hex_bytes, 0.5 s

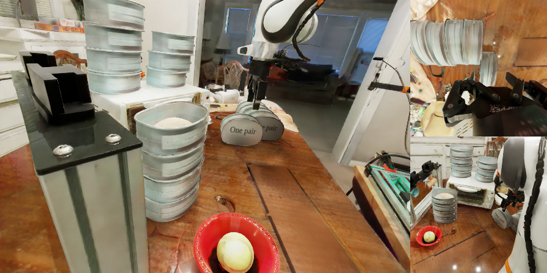R 200 204 725, 1 100 2, 3 2 -100, 88. Camera 363, 4 44 90, 100 -10 0

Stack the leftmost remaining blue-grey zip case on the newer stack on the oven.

7FF7FB7FB8008037F5000
